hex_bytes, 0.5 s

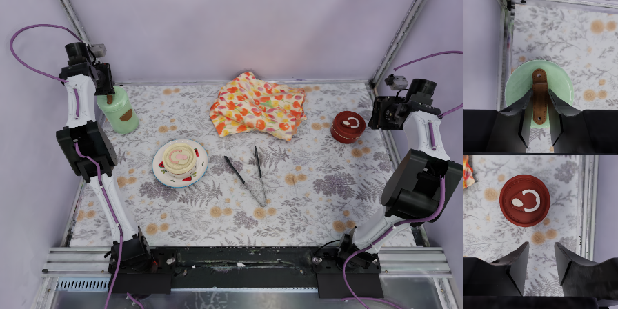R 469 771 586, -1 73 68, 100 1 0, 39. L -450 757 730, -5 73 68, 100 -1 8, 20. Camera 937, -1 86 52, 100 2 0

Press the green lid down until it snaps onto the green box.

8008008008008008008A375E82579A8138017EBFFF
